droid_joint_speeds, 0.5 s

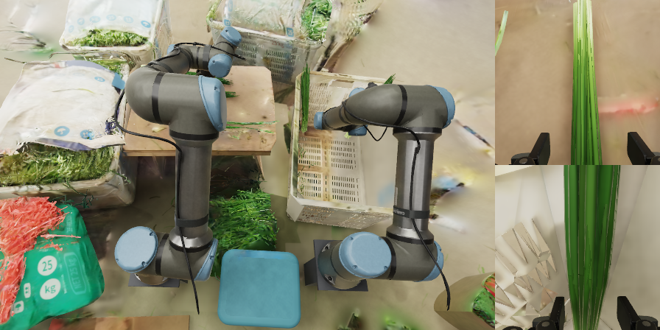R joints -91 -150 -90 1 60 41, 765 -588 -109, 43 -53 -73, -78 -63 0, 50. L joints -95 -133 -75 -69 123 -103, 704 253 53, -5 57 -82, 100 8 0, 71. Camera -131 26 956, 46 -1 -89, 2 -100 2

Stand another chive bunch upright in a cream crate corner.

[-0.01, 0.66, -0.39, -0.40, 0.15, -0.02, 0.00, 0.00, -0.04, -0.04, 0.09, 0.00, 0.00, 0.57]
